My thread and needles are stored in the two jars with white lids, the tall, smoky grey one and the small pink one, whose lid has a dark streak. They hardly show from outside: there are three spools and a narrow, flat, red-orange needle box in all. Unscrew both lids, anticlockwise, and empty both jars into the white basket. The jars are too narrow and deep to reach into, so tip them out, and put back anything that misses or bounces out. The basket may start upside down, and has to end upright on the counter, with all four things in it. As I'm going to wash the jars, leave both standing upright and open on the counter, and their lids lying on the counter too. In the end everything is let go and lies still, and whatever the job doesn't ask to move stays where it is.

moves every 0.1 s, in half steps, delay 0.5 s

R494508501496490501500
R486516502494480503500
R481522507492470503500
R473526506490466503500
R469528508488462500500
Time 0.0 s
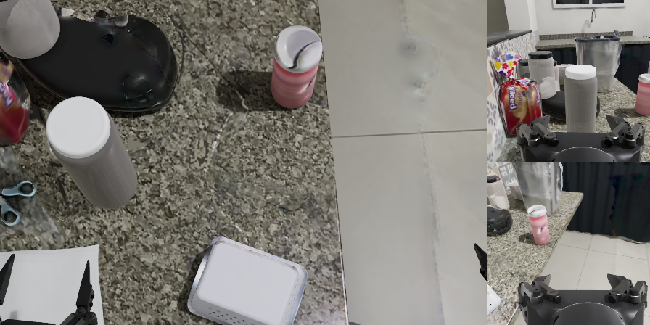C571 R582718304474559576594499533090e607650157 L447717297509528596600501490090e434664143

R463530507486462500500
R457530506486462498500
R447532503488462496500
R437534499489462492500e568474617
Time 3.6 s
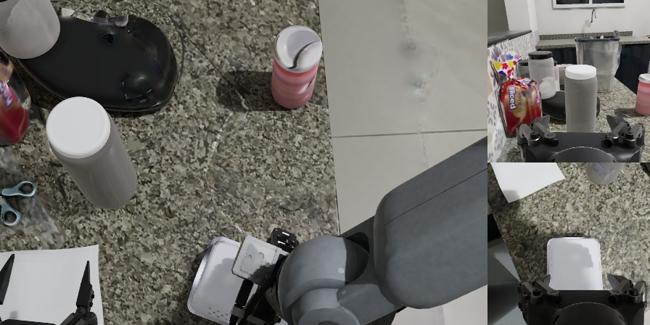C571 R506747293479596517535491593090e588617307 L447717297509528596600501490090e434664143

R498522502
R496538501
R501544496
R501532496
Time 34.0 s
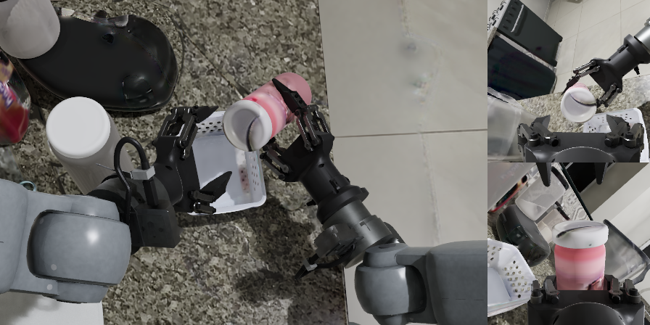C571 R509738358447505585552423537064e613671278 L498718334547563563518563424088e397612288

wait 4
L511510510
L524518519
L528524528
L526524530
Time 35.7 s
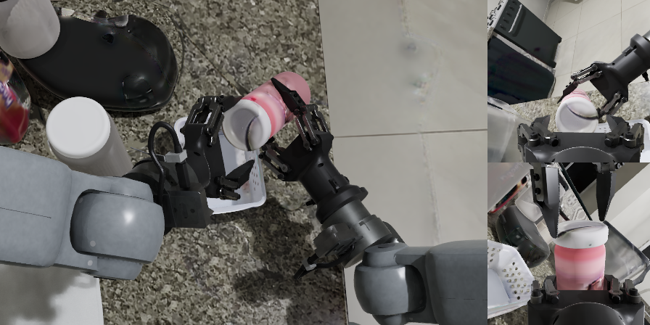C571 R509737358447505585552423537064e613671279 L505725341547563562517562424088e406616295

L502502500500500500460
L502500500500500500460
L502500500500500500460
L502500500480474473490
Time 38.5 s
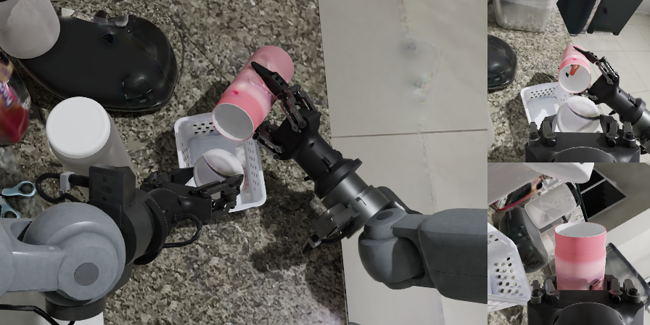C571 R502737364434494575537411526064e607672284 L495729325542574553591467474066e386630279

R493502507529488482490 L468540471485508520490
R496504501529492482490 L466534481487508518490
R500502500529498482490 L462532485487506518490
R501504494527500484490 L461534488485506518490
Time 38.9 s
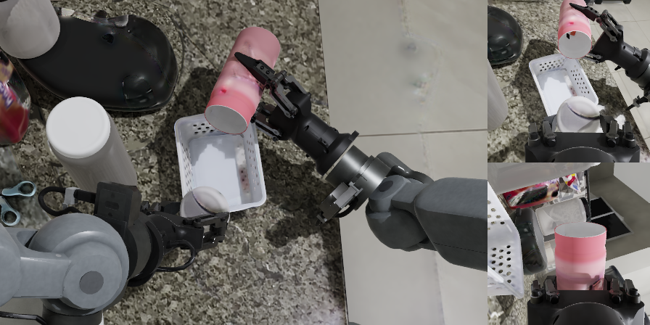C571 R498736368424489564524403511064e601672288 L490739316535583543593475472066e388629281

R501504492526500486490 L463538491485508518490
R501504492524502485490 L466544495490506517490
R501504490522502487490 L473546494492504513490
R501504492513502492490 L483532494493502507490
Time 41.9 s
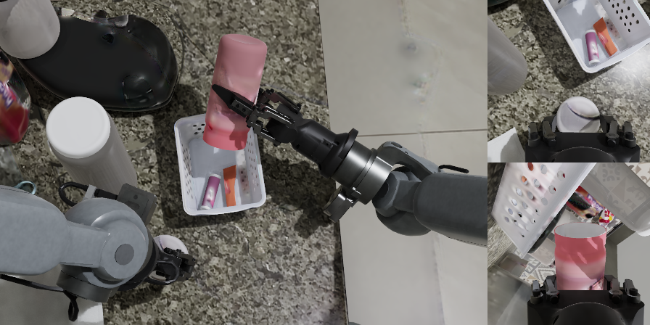C571 R494734361416482551479424439064e598671291 L475767307513597518593494464066e402631293

R512470516469502520490 L504498501500500500507
R512482514467502520490 L506484501
R514490512467502520490 L506472501
R514496512469504520490 L504458503
R513500508467504520490 L502452502
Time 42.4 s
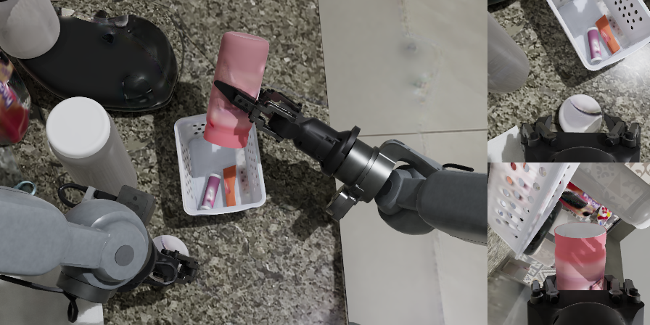C571 R495732362416484552484417447064e599670291 L474767306511598518593496465086e402631293

R512508504465504519490 L504450501504500499500
R513508506467504520490 L504452499506500497500
R513510506467504520490 L505468495511500495500
R513510506467506520490 L505480497515498496500
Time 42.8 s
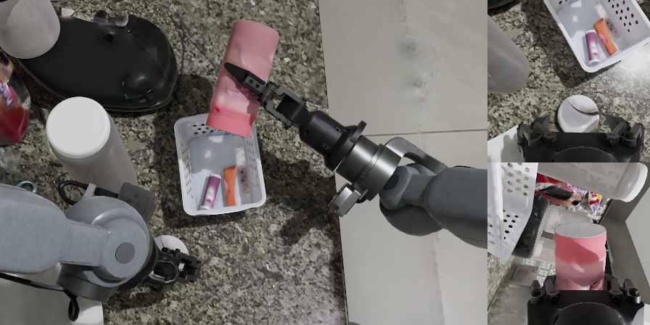C571 R498729365419485557496405469064e603668290 L475764306511598518593496464089e401629293

R513510506467506520490 L502490488515498496500
R513510506467504520490 L502494486515498496500
R513510508467504520490 L500498484513498496500
R513508508467506520490 L502498486513498496500
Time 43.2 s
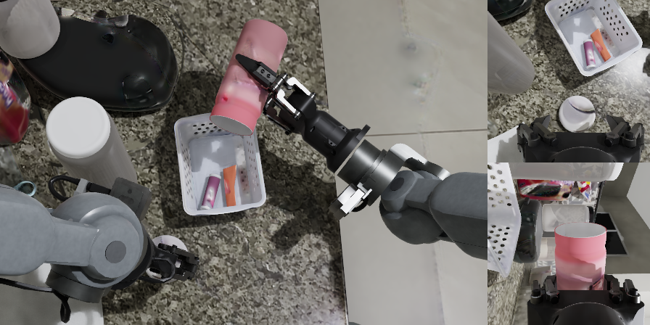C571 R500731366423489563509401494064e606668288 L475755306512597522593496465089e398624290

R513506508467506520490 L498498488515496496500
R513506508467504520490 L498498488515498496500
R513506510467504520490 L494496487513498496500
R512504512467504520490 L491492493513498496500
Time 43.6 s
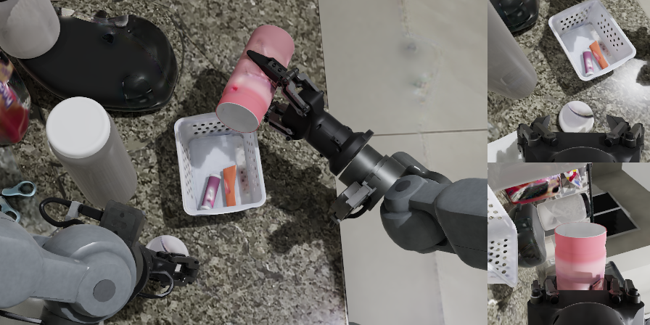C571 R503734367426495567523404518064e608668286 L476753306515593533594497466089e396625289

R510500514467504520490 L486490496513498496500
R512498514469506520490 L482488497515496496500
R510496514469506520490 L480484499515496496500
R510498514469504520490 L478484497513498496500
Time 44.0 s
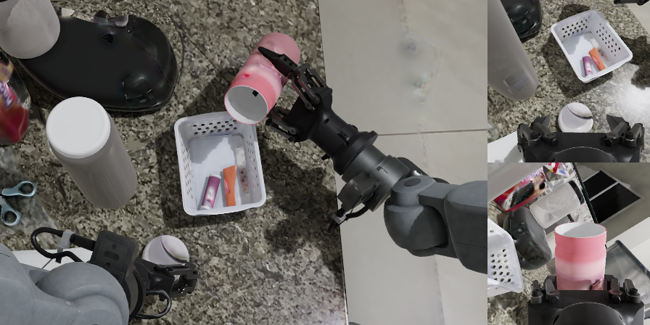C571 R506737369429503570536416540064e611667284 L475752305517588544594498467089e394629287

R510496516469504520490 L475482503515498496500
R512496518469504518490 L473480506515496496500e484492484
R508496515471504518490 L473478506515496496500e482490481
R510496518471506518490 L471476508515496496500
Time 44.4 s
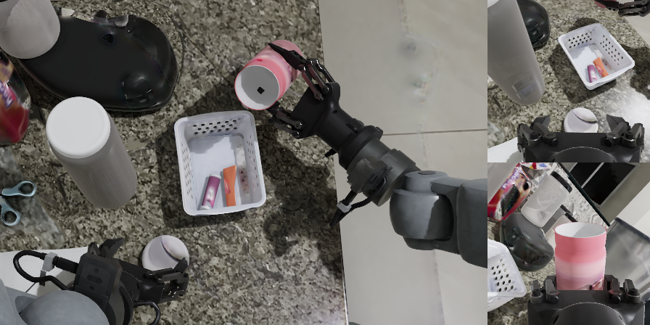C571 R508740371431511571549434557064e614665283 L473749306519582554595499468089e391630285

R508502515473504518490 L469476508515496496500
R508502515475504517490 L468474512515496496500
R510508516476504515490 L466474511515496496500
R510512514478504513490e503510490 L466472511515496496500e458498442
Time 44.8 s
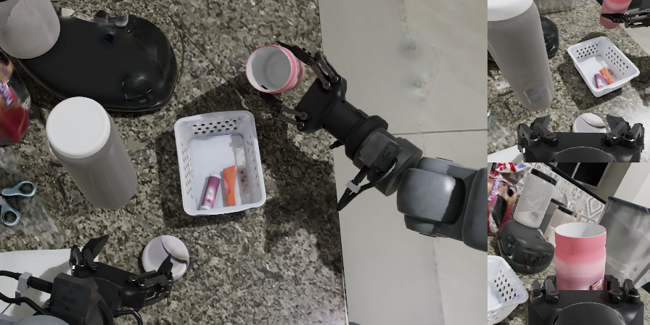C571 R510741373431520570558457569064e616662282 L468745307521575563595499470089e387629280

R510516516482504512490e499516490 L464472511515496496500e455500433
R510524514482504512490 L464472513515496496500
R505530509487502508490 L466474513513498496500
R499524506493500505490 L470476512512498498500e470498441
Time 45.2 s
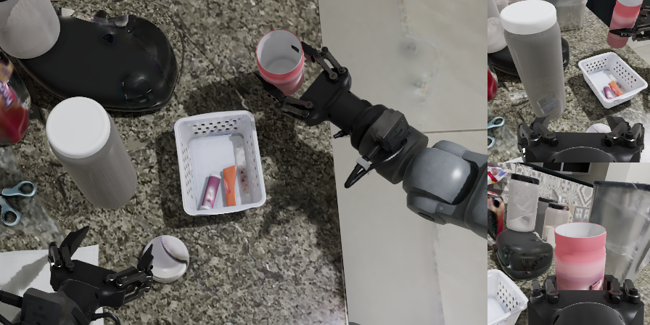C571 R512744375431526567564480574064e617662281 L462740309522567571596499471089e382628274

R497520504495500503490 L474480511510496499500e474504444
R497510504 L485490506
R497504504 L491490507504500499500
R496502501 L489488507506500499500
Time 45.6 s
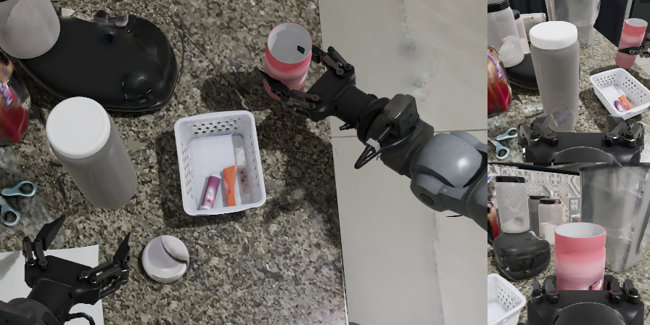C571 R514748377430530565567496574064e617664280 L456735312522558578596499473089e375628263

R498502502 L485490506
R496502501e499512492 L487492506504498499500e487504466
R498502502e499514492 L489490507e487508462
R498502502 L489492505504498499500
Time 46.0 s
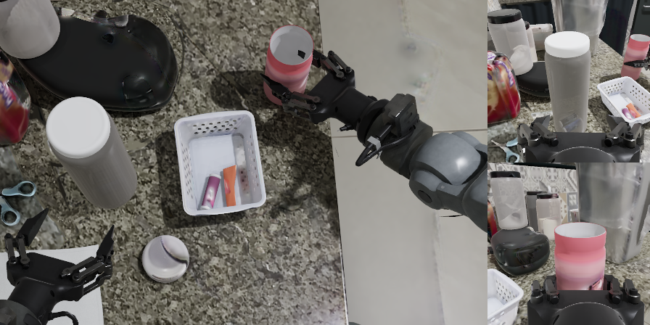C571 R514752377430531564567499574064e615666280 L452732313522554582597500474089e370627255

R498504500 L491488507506498497500
R498504500 L493494505
R498504498
R498504498500500500527
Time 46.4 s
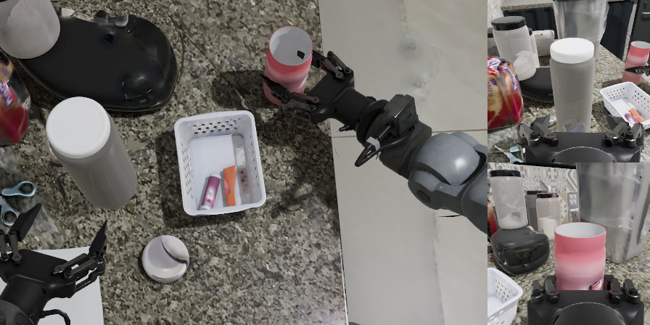C571 R514753378430530564567499574064e615667280 L449730314522551583597500474089e369627250

R498504498500500500527
R498504498498500500523
R500502500500500500508
hold
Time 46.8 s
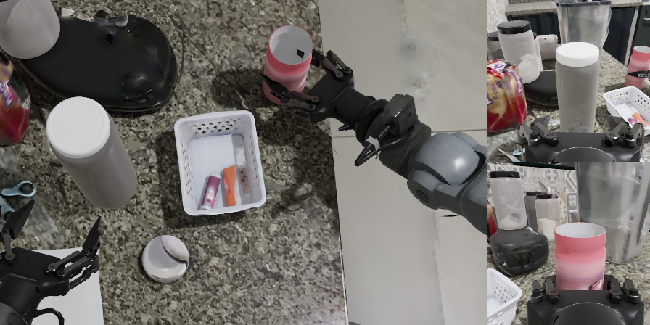C571 R514752378430530565568499574064e615668280 L448729315522548585597500475089e367628246

hold
hold
hold
hold
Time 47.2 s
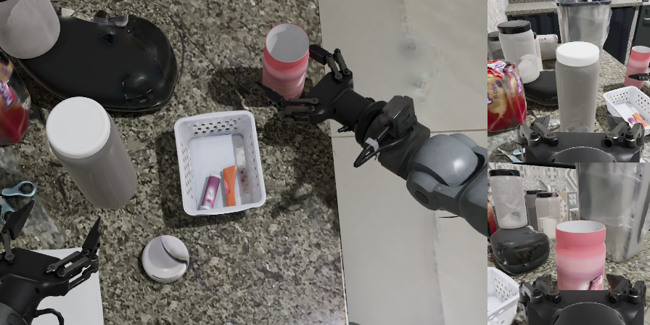C571 R514753378430530564568500574088e614668280 L448729315522548585597500475089e367628246

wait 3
L505508519
L511518540
L516526557500502502500
L515534563
L513524548e517520535
L510524546e514522526
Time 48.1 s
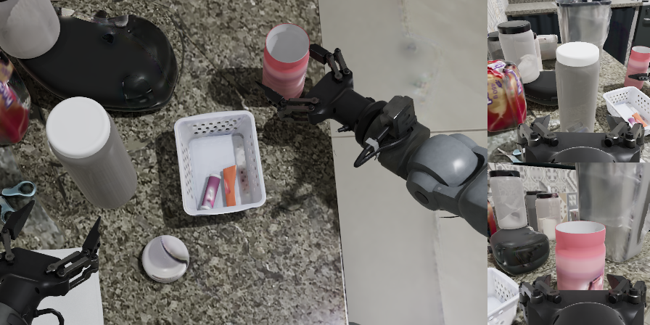C571 R514753378430530565568500574088e614668280 L448729316522548585597499476089e368628248

L509532548
L511526548
L509522540
L506516529
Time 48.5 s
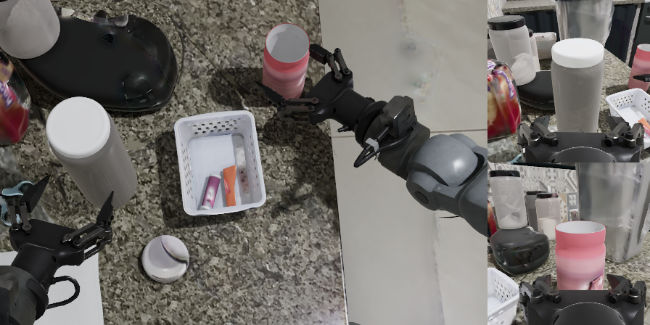C571 R514753378430530565568500574088e614668280 L451734326522549585597500475089e373630260

Re503508490 L507512523
Re503508490 L506510515
L504510513
L503508510
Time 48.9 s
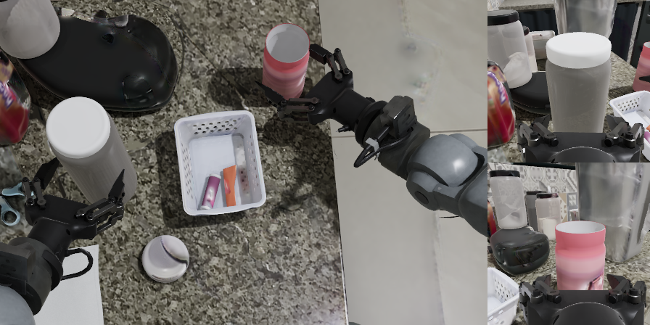C571 R514753378430530565568500574088e614668279 L453739335522549584597500475089e376634266

L503504508
L503502505500500500460
L502502500500500500460
L500502498500500500460
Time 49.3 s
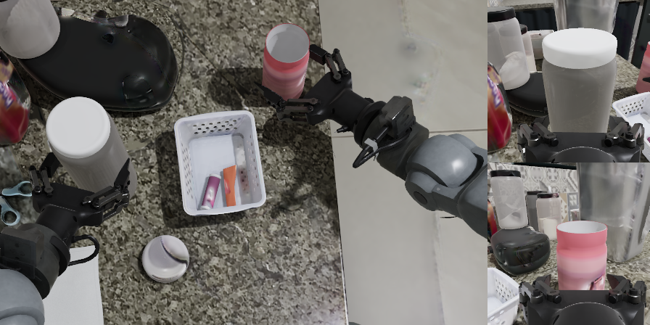C571 R513753377430530564567500574088e614669279 L454741339522549585597500475089e379636270

L500502498498500500460
L500502498498500500460
R519492482 L504476499499504504490
R539482465 L506450497501506508490
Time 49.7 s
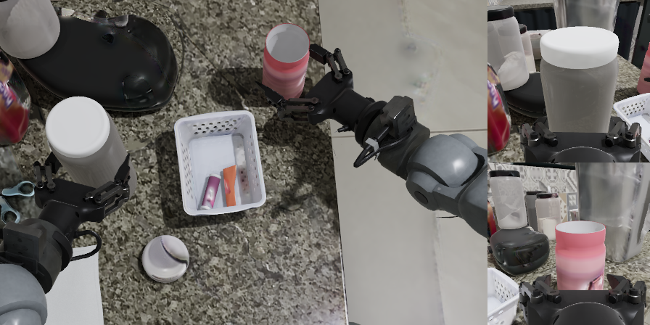C571 R514753378430530565568500574088e615669279 L454742341522549585597500475084e380636271

R555480455 L512448500504508513490
R560482450 L516466498505512519490
R553484451 L517480494503514519490
R538472449492500501500 L519488497503514519490
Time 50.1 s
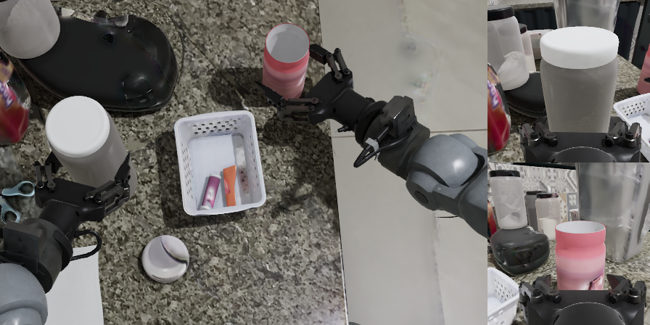C571 R514753377430530564567500574088e616669278 L455742340522549584597501475084e379635271

R520460444486502500500 L516494498503514521490
R511452451486502500500 L516498498503512519490
R496448455484502502500 L516496500504512517490
R484444455479502503500 L520496499503514519490
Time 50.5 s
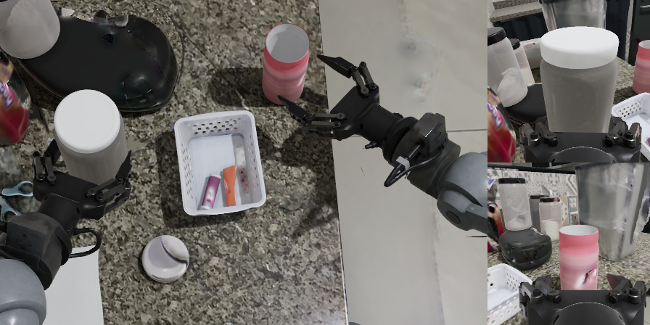C571 R523749369429529565567499574088e624663271 L456734340522550584594512468084e379630270

R476440458479502503500 L518494501503514519490
R474436466481502503500 L520492503503514519490
R472434466481502503500 L520490505505512519490
R472434468484502502500 L522486505505512519490
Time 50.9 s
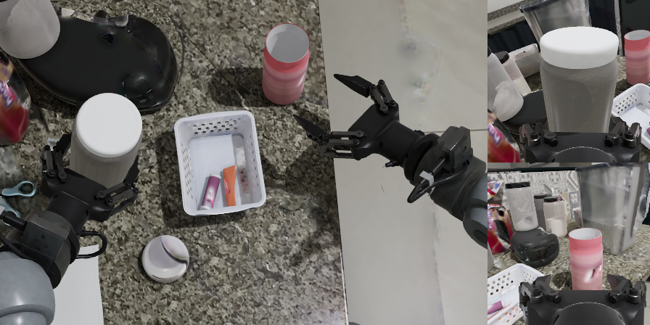C571 R527742359430536562568506573088e632655264 L459734339522551583588526460084e382628274

R470434468484502502500 L522488505503514519490
R468432467483502504500 L521484509503514519490
R468434469485500504500 L519484509503512519490
R470434470486500502500 L521482507503512519490
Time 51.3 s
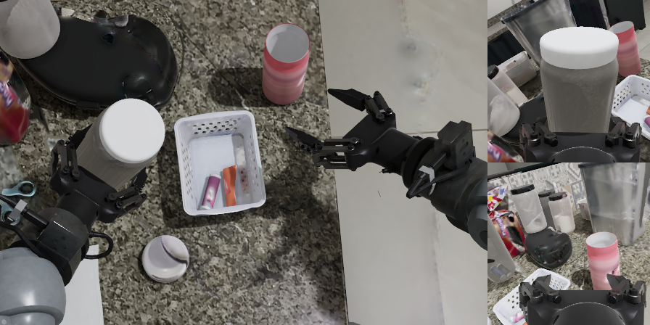C571 R523733350431545556569519570088e636648259 L463733339523553582580538453084e386625279

R470432470484502502500 L523482507503514519490
R468432471486502502500 L521480509503514519490
R468434471488500502500 L521480509503512519490
R468436469486500502500 L523480509503512519490e522480515
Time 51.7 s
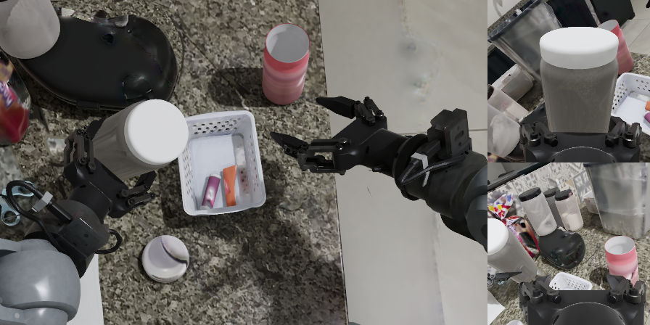C571 R518722342431552551570529565088e638643256 L467731341523554581569550447084e391622284

R472438472488500502500 L523480511504512517490
R478456483 L515484508503508508490
R482466487496500501500 L513486506503506508490
R482470483492500501500 L511488506503506510490
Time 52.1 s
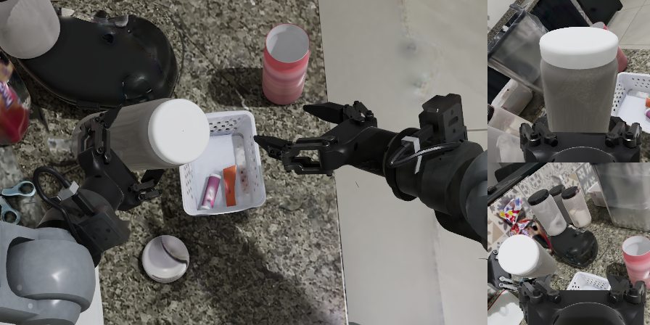C571 R512711336432558544571538560088e639640255 L471728342523556580556560442084e396617288

R480466485494498501500 L513486506503506508490
R484472488 L511488506503506506490
R487478490498500502500 L509490505501504504490
R489482490496500501500 L507492505501504504490
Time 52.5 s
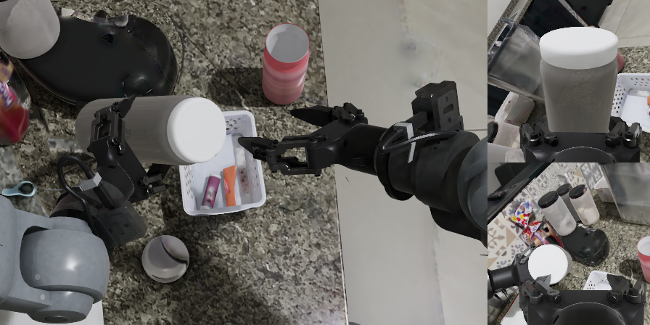C571 R508702331432561540571543556088e639638256 L474725343522556579545566440084e400614290

R491486493 L505492505
R491484493498500500500 L506492503501502504490
R489486490 L506492503
R489484492498498502500 L508490503502504502490
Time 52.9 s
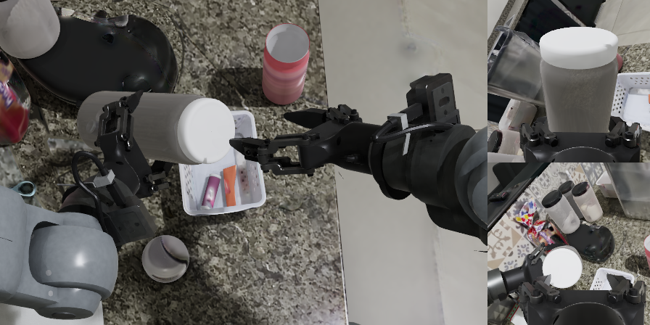C571 R506697328432562537571546554088e639638257 L476724344522557579539570440084e403612292

R491490493 L505492505
R496494499e499488506 L502496502
R498496500e499488506
hold
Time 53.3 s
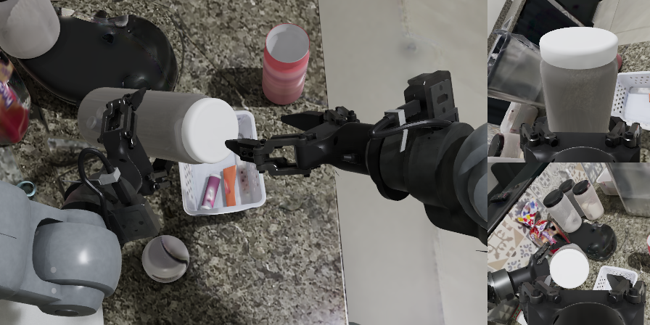C571 R505695327432564536571547552088e638637258 L476723345522557579536571439084e404611293

hold
hold
hold
hold
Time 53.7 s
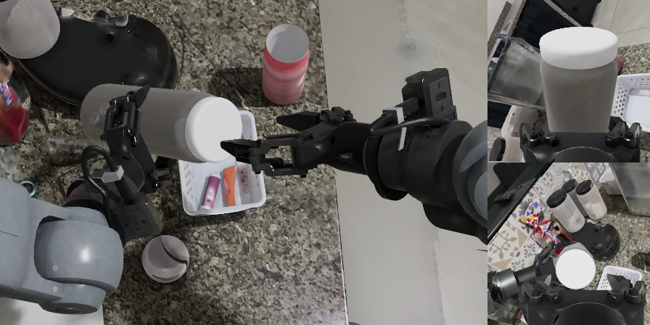C571 R504693326431563535571548552088e638636259 L477722345523557579534571439084e404610293

R485510504505496497500
R471522508509492493500
R462528509509492495500
R462532509506492497500
R471528508503494496500
R475524507
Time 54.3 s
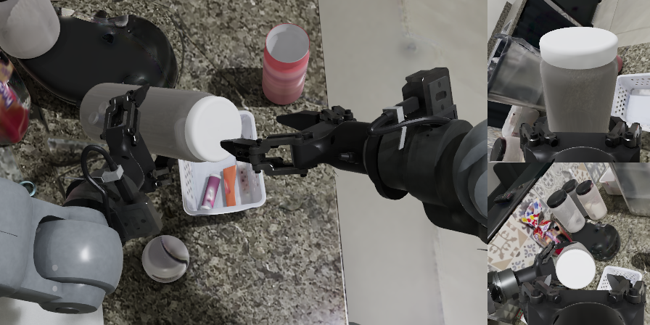C571 R503693326431563535571547553088e638636260 L477722345523557579534572439084e404610293

R481516505
R485514504
R491510505
R494510503e494492511
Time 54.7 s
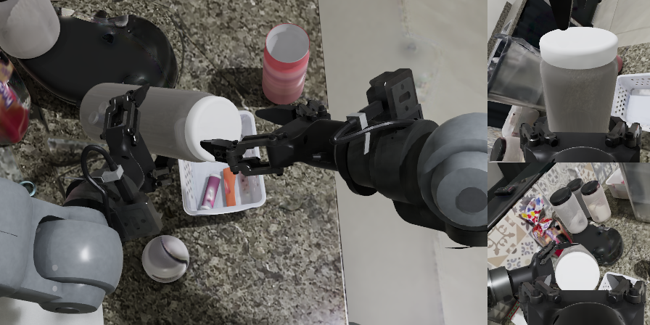C571 R497698329432563536569542559088e634638267 L477722345523557579534572439084e404610293

R496508501502500500460e497492508
R498502500502498498460
R500500500500498498460
R500500500500500500460
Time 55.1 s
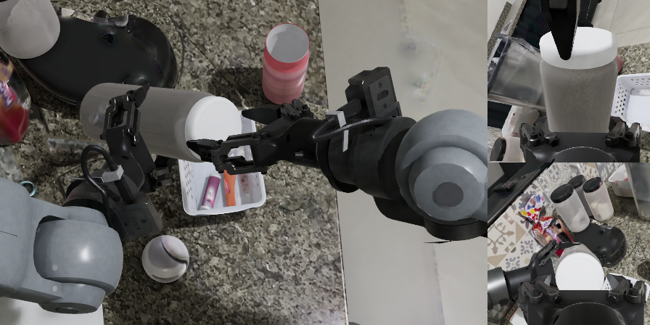C571 R494701330432564535569541559088e632640271 L477722345523557579534572439084e404610293

R500500500500500500460
R500500500500500500460
R500500500528472486490
R500500500559446470490
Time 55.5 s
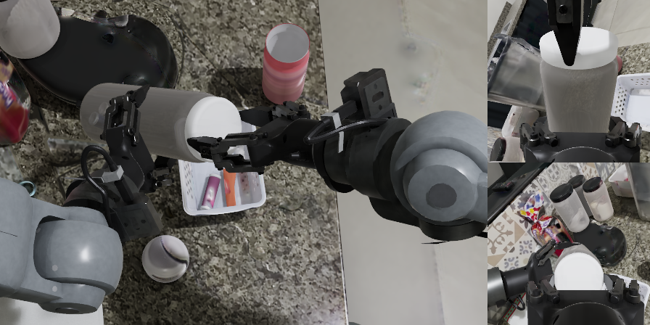C571 R493702330432564536569541560076e631639273 L477722345523557579534572439084e404610293

R500500500568438465490
R500500498568438465490
R502500500568440465490e497458510
R502500500568438463490e494450513
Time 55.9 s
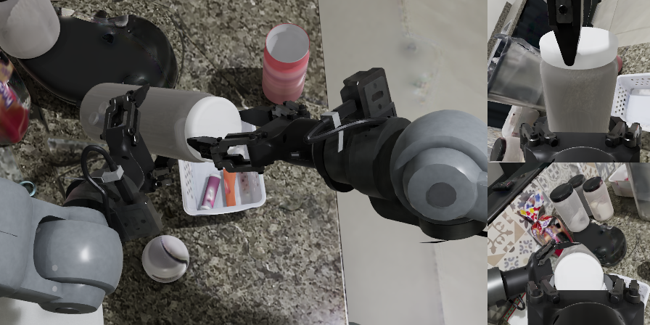C571 R493702330432564535567537564076e631638273 L477722345523557579534572439084e404610293

R502500500568438463490
R502498502568438463490
R502498502539464479490
R502498502511492495490
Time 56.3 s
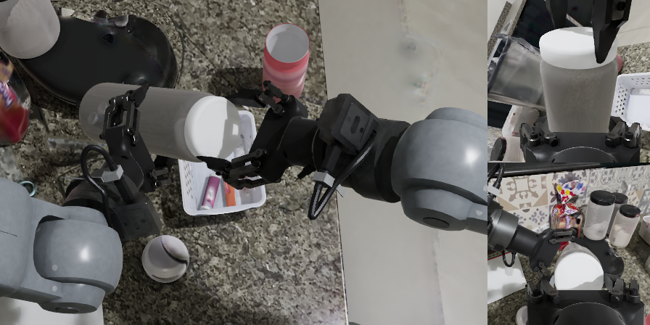C571 R493702330431563536533483593076e631635273 L477722345522557579534572439084e404610293

R506494501
R510490497
R519482493
R523476491
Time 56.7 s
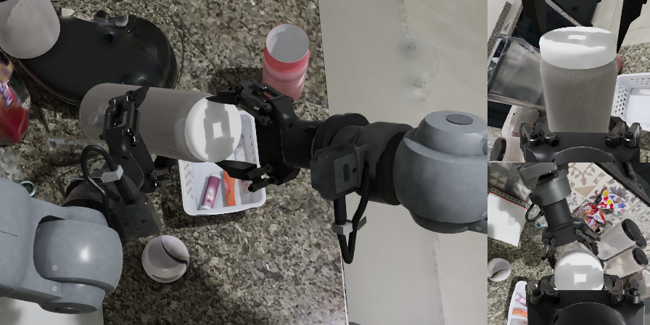C571 R493702330432563536485440579076e630627275 L477722345523557579534572439084e404610293

R534484485499498496490 L500500514503508506490
R543492480497494492490 L502498529506516513490
R536514485496494487490 L497496548510524518490
R528532490496494483490 L496498556513530520490
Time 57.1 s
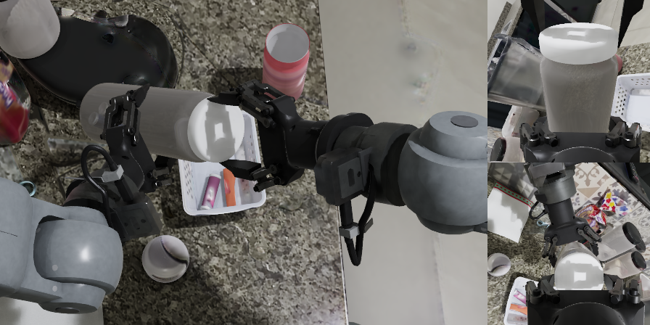C571 R495701329432563536483438577076e631626273 L477722345523557579534572439084e405610293

R518546490495492481490 L494500560515530522490
R511550491494490483490 L494502556513530522490
R509552493494490483490 L498502556513530522490
R509556491492490483490 L498504556513530522490
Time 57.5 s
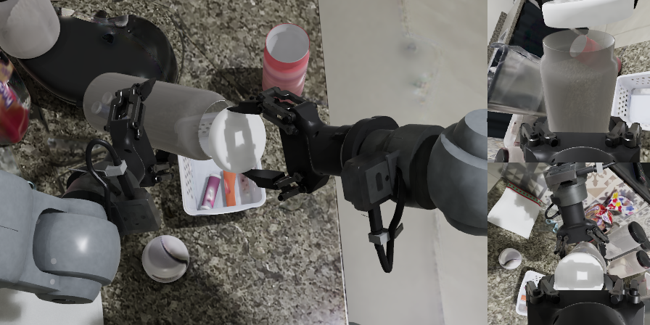C571 R501700325433567533478441577076e634625268 L479722348527556578525575438084e407607293

R510558487492490483490 L503510553513530522490
R512560484494490483490 L503512553515530522490e523506511
R515560480494490483490 L509518550513532522490e518516513
R515560478492492483490 L511522548513530520490
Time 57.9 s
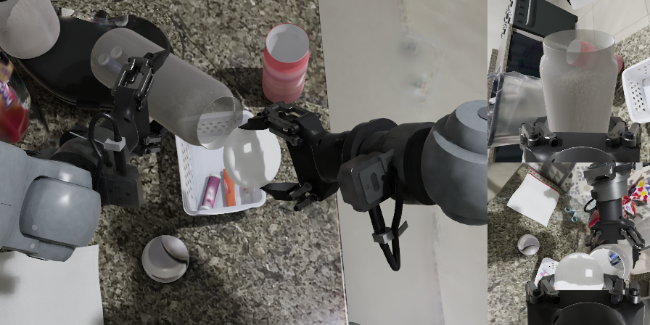C571 R505709323440576526467447578076e633624271 L480722358538554576499582443084e413602295

R515558478492492483490 L518528545513530520490
R516556476494490485490 L521536539513530522490
R518556474494492485490 L525540536515530522490e516542516
R518556472494492485490e471496530 L528538534517530521490e504550515
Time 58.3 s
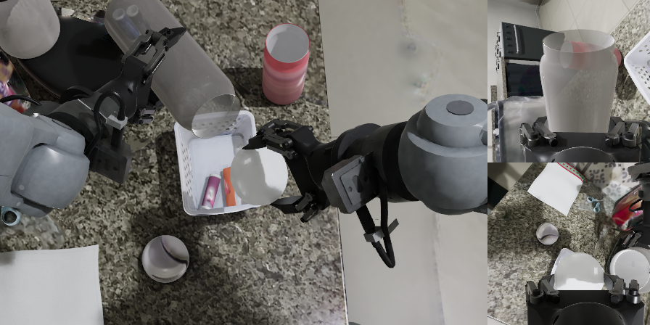C571 R508720320449584519455455577076e628623277 L483724367547553570474585454084e421601298

R518554472494492485490e471496530 L526530530520526513490
R520554475494492485490 L527524526523526511490
R518554474496492487490 L522514513525522506490
R518556472496492487490 L515502508530516500490e474552500
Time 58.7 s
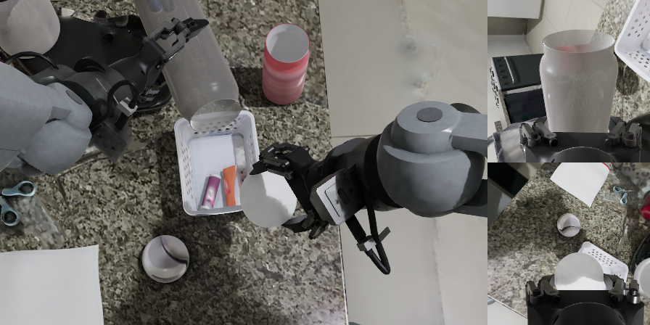C571 R511731316457590512446464576076e623623283 L488730374555555563452583470084e428606302

R516558474494494487490 L512496498529512496490e456554494
R515558478495494489490 L509490495525508491490
R511554481497494492490 L511486491525510491490
R510550483495496493490 L510488489525510491490
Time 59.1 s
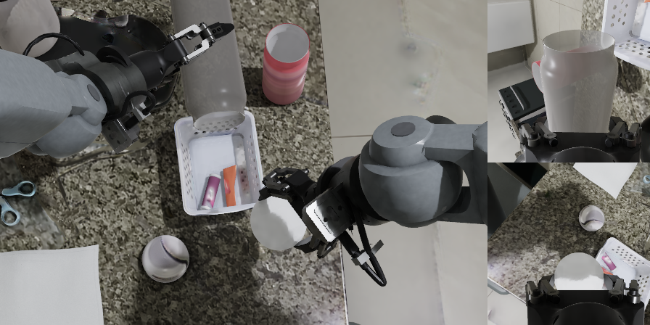C571 R515741311466594507439473574076e618623289 L495736379563551559441580494084e430615305

R508544489497498494490 L506488487525510491490e473550490
R507538491 L506488487526510489490e471552490
R503532490498498498490 L504486488526510489490
R503528494e484506512 L506486485525512491490
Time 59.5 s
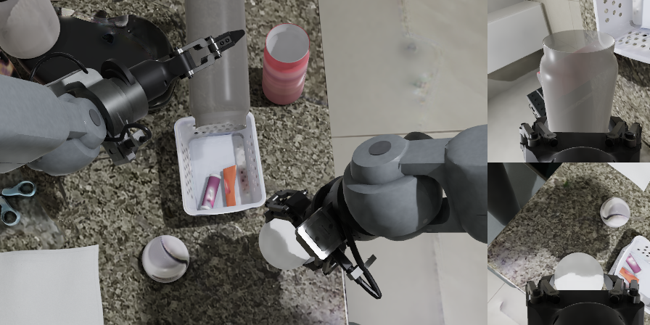C571 R518752307473596503434479572076e614626293 L499734378570536561444581517084e426625305

R500524498e484504512 L502484484526512489490
R503520496 L501484482526512489490
R502516498 L500488484523510491490
R502512498 L500488488519508493490
